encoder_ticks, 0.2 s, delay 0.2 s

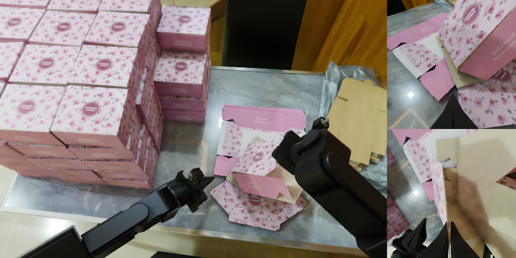R joints -34 30 48 -112 -65 -85 71, 401 -143 193, 21 29 -93, -45 -82 -36, 2. L joints 10 -27 -52 91 24 -2 -10, 367 26 77, 61 -68 -41, -74 -67 0, 0. Camera 132 -3 834, 46 12 -88, 14 -99 -6
1659,2385,2593,778,1303,1076,2852,2,2160,1739,1457,3079,2323,2025,1929,0

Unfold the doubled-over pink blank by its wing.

1621,2314,2634,825,1317,1051,2836,0,2160,1739,1457,3079,2323,2025,1929,0
